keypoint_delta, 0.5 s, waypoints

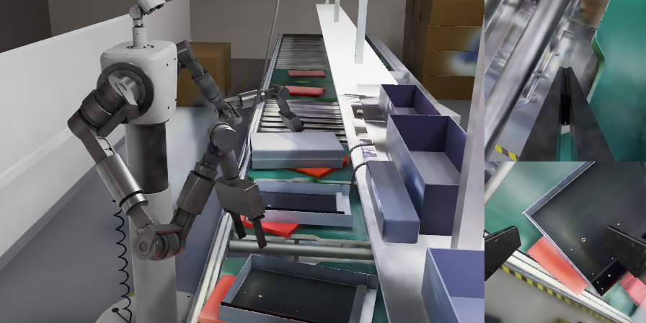R 25 720 1357, 27 96 -1, 53 -16 -83, 94. L 301 863 2666, 45 88 17, 33 2 -95, 0. Camera 872, 0 34 94, 100 0 0

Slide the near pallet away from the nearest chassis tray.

R500500500502500496498501504 L499502464500501494500502494
